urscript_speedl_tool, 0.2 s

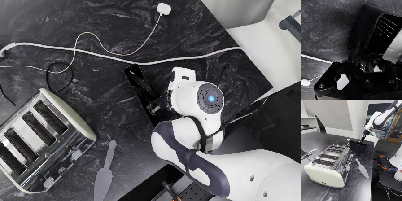R 30 903 213, -30 93 22, -76 -10 -64, 60. Camera 1029, 0 97 22, 100 0 0

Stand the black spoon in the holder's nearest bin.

speedl(in_tool([0.000, -0.002, -0.005, 0.02, -0.04, 0.00]), a=5)
rq_move(199)
